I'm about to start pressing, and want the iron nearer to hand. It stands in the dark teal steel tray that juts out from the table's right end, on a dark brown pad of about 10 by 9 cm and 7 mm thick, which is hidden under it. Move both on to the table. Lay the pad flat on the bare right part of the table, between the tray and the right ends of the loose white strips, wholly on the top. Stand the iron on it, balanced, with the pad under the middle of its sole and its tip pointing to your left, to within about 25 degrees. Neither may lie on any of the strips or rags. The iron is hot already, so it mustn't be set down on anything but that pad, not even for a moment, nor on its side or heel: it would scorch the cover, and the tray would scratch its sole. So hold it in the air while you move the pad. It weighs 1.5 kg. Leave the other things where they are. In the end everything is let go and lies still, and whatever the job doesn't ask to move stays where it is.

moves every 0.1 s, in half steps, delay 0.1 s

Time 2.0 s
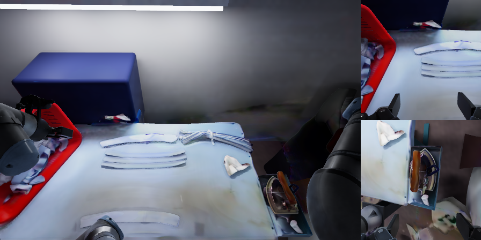C544 R664665345468595495594532513088 L390637362500588548600497505087

R518508484
R509504493
R504502497
hold
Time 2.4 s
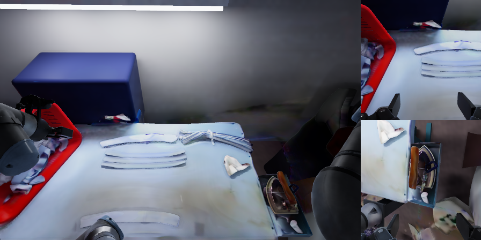C544 R667666343466594495593534513088 L390637362500588548600497505087

hold
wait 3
L502498504
L506492515498500498500
L514482532498502496500
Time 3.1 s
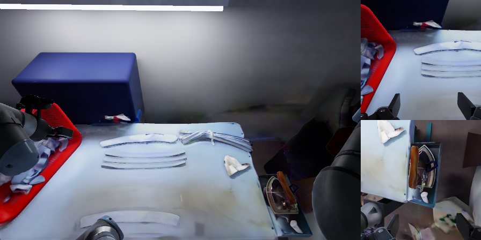C544 R667666343466594495593535513088 L390637362500588548600497505087

L526468555497502492500
L540458583495502487500
L559450612494504485500
L582448639492504483500
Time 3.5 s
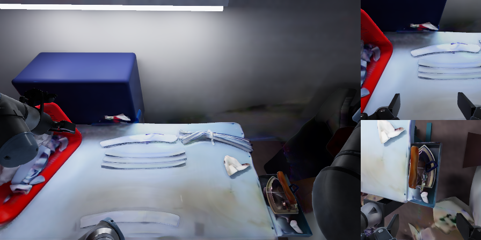C544 R667666343466594495593535513088 L393634368503588547600494504087

L611450667490504481500
L646458691486504480500
L690470710484506480500
L659482666488504484500
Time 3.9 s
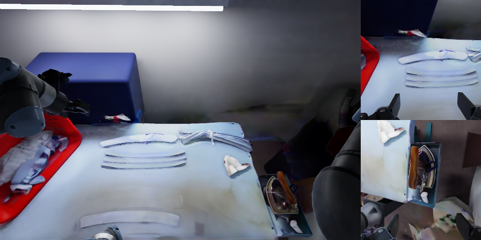C544 R667666343466594495593535513088 L404628387511590543599486502087

L701496673486504484500
L749514675486504484500
L709516638487504488500
L769532641485504488500
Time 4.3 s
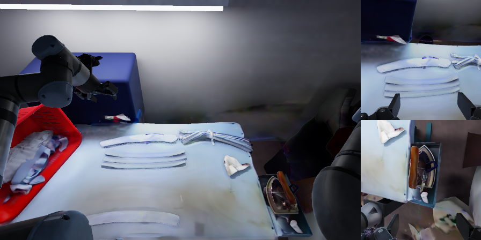C544 R667666343466594495593535513088 L431627411519591536598479502087

L708528600489502493500
L774548600487502490500
L715540570491502493500
L794564568487502492500
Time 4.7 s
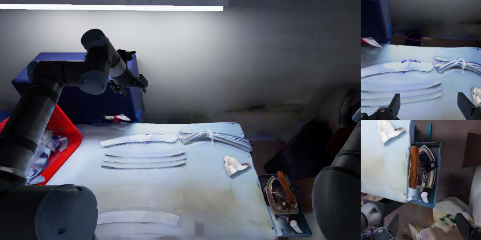C544 R667666343466594495593535513088 L456630423523592532597476502087

L732554546491502495500
L814580534487502494500
L746564518491502495500
L825594493489502495500
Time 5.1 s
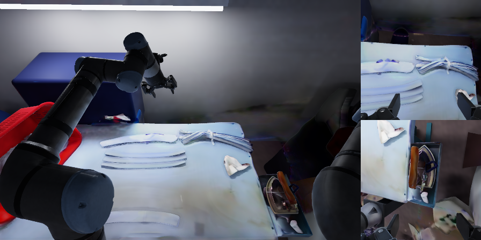C544 R667666343466594495593535513088 L487638429526593527596473502087

L753574486490502497500
L828604453488502497500
L753584456490502497500
L690564463494500497500
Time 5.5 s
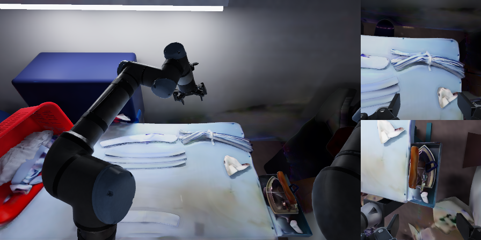C544 R667666343466594495593535513088 L522648428527593523596471502087

L747590427492502497500
L691570439494500499500
L775608390492502499500
L717588405492500499500
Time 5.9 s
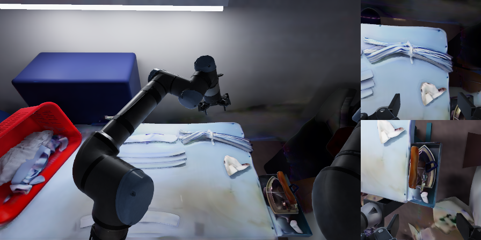C544 R667666343466594495593535513088 L549657421528594519596471503087

L773618356492502499500
L710594382494500499500
L749618337492502499500
L687592370494500499500
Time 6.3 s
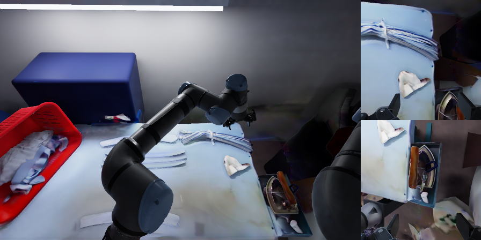C544 R667666343466594495593535513088 L578669407529594516595470503087

L716614329492502499500
L661586364
L680604330494500499500
L633578369
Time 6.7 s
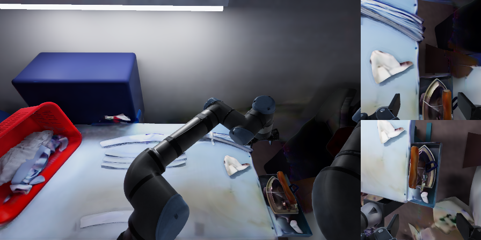C544 R667666343466594495593535513088 L602682390529595513595470504087

L644590344496500500500
L639594336
L628590338496500500500
L603574363
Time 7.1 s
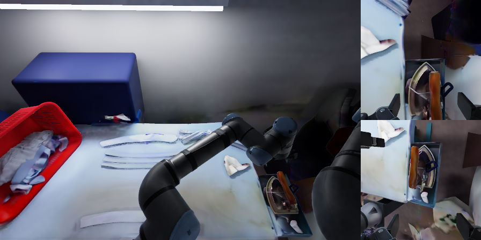C544 R667666343466594495593535513088 L621694369529595511595470504087

L570552406
L541530443
L522516470
L512508487
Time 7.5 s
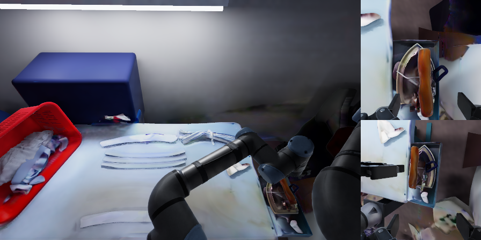C544 R667666343466594495593535513088 L629699358529595510595470504087

L507504495
L502502498
hold
hold
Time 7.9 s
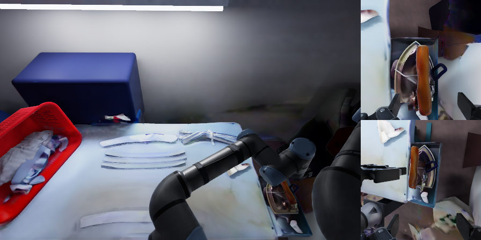C544 R667666343466594495593535513088 L630700357529595511595470504087

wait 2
L502512498
L504524498
L506534497
L509544495498498500500
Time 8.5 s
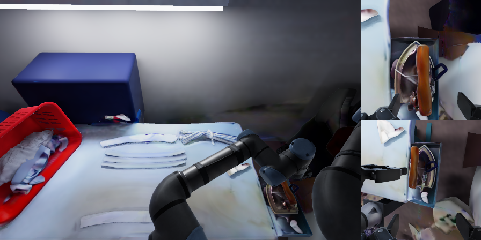C544 R667666343466594495593535513088 L630701357529595511595470505087

L509548495
L509550493
L511548493
L509542493
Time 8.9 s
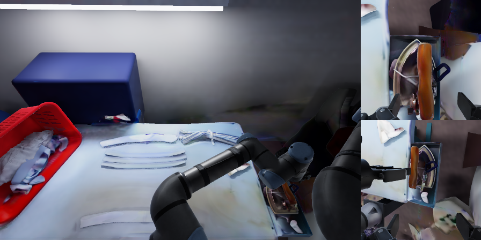C544 R667666343466594495593535513088 L631707356529595510595470505087

L511540495
L510538497
L510536499
L510534501
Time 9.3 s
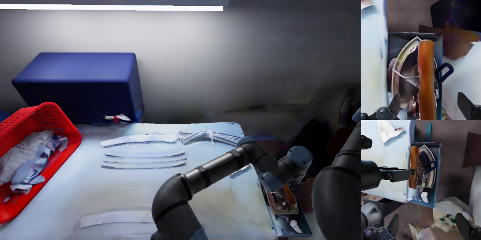C544 R667666343466594495593535513088 L632711356529595510595470506087

L510528503
L510524503
L508522503
L508520503
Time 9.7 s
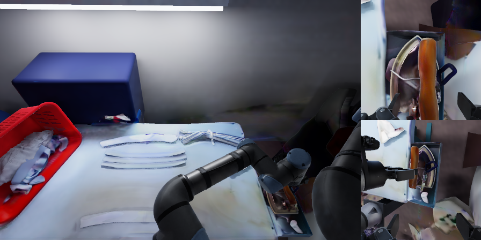C544 R667666343466594495593535513088 L633715356529595510595470506087

L508518501
L508516501
L506514501
L506512501
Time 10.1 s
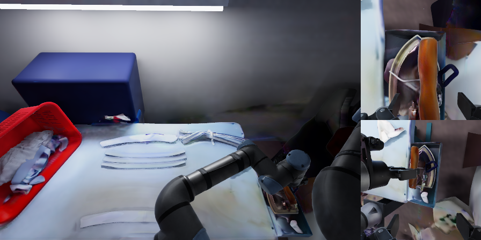C544 R667666343466594495593535513088 L634717356529595510595470506087

L506510501
L506510501
L504508502
L504508502
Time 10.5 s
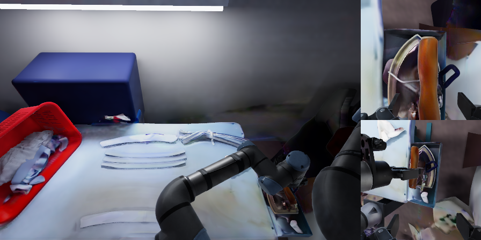C544 R667666343466594495593535513088 L634719356529595510595470506087

L504508502
L504508500
L504506500
L504506500
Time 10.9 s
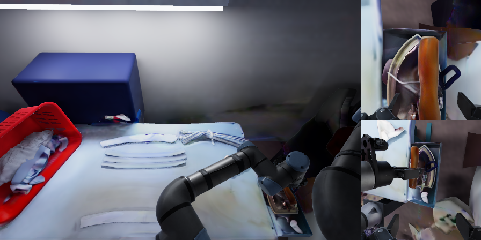C544 R667666343466594495593535513088 L635720357529595510595470506087

L504506500
L504506500
L504506502
L504506502
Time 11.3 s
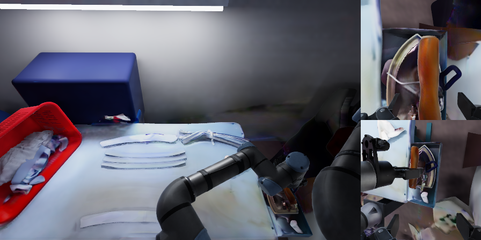C544 R667666343466594495593535513088 L635721357529595510595470506087

L504506502
L504504500
hold
hold
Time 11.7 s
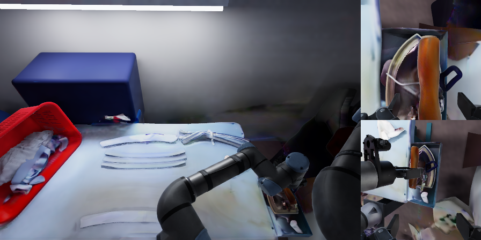C544 R667666343466594495593535513088 L635722357529595510595470506087

hold
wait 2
L500500500500500500460
L500500500500500500460
L500500500500500500460
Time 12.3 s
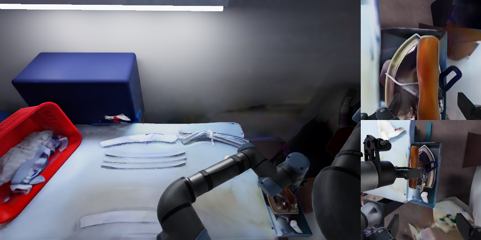C544 R667666343466594495593535513088 L635722357529595510595470506087

hold
L500500500500500500460
L500500500500500500460
L500500500500500500460
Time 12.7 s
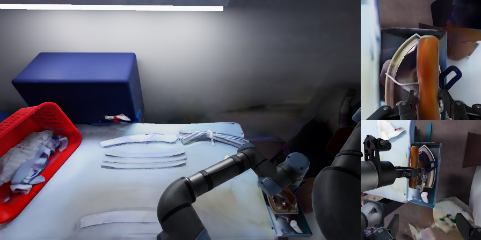C544 R667666343466594495593535513088 L635722357529595510595470506047

L500500500500500500460
L500500500500500500461
L498500500500500500468
L498500500500500500468
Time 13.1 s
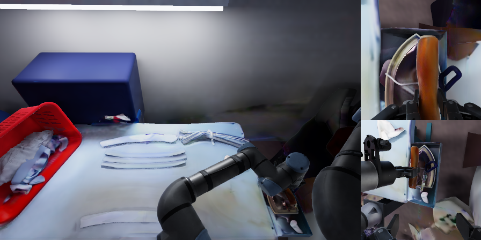C544 R667666343466594495593535513088 L636722357529595510595470506032

L500500500500500500468
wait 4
L500496500
L500492500
L500476500
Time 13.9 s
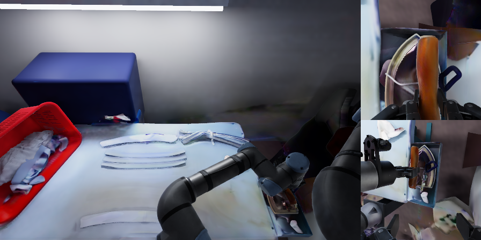C544 R667666343466594495593535513088 L635722357529595510595470506032

L500460500
L488426501
L478394501
L478402501
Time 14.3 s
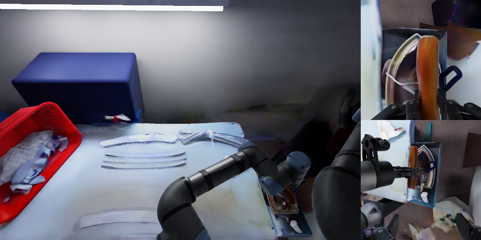C544 R667666343466594495593535513088 L635720356528595509596471506032

L484418502
L490448503
L496466502
L498476502
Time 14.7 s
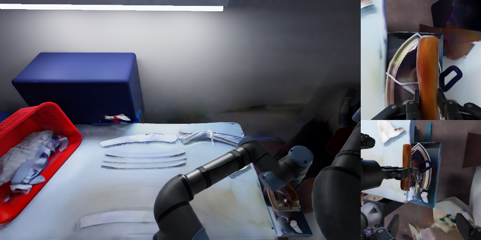C544 R667666343466594495593535513088 L633711356528595510596471506032

L500480504
L500484504
L500488502
L500494502
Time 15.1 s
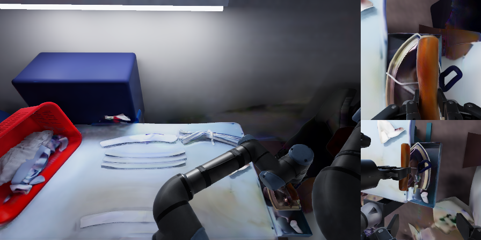C544 R667666343466594495593535513088 L632709357529595510595470506032

hold
hold
hold
L502504500
